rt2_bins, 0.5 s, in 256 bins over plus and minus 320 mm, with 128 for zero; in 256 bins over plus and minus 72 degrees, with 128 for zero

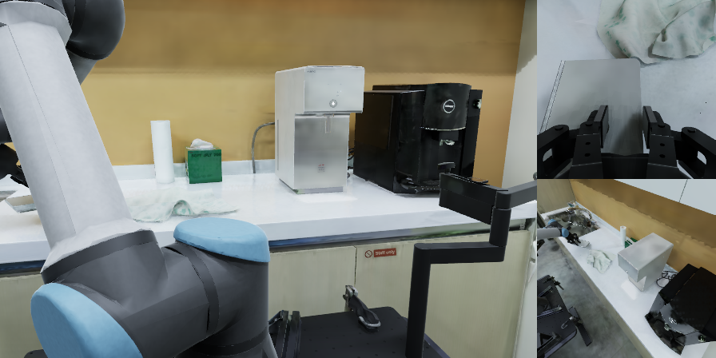R 565 345 82, 38 -64 -67, -87 -49 -3, 30. Camera -484 56 326, 95 -23 -22, -23 -97 0

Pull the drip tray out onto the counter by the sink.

0 128 131 116 128 128 128 255
